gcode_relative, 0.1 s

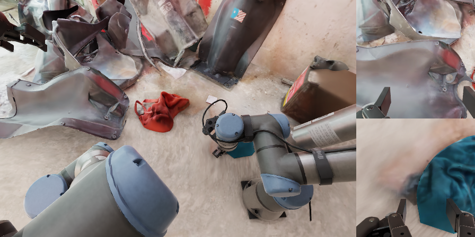R 203 -239 47, 21 -26 -94, 59 -74 34, 53. L 372 409 420, 47 1 -88, 1 -100 -1, 88. Camera -111 5 756, 55 -5 -83, -5 -100 3

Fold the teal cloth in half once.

T1 G91 G1 X0.2 Y0.1 Z-2.0 A-0.1 B0.0 C-0.2 S26.4
